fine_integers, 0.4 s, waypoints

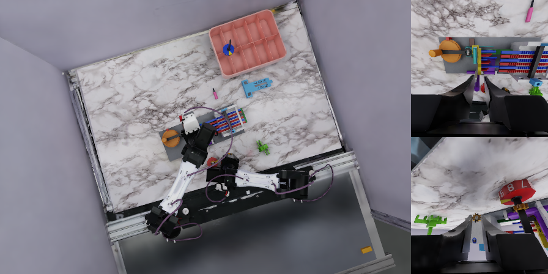R 181 -49 33, 25 -8 -96, 47 88 5, 22. L 303 74 143, 50 4 -87, 10 -99 1, 22. Camera 228 49 1462, 5 -1 -100, -29 -96 0
18137,-4870,3332,7117,27829,-242,2184,30338,7378,14325,-30127,-1541,-8029,2159

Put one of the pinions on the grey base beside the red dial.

17491,-5881,2181,7058,27976,-944,0,30293,7437,14373,-30258,-1477,-7922,2197
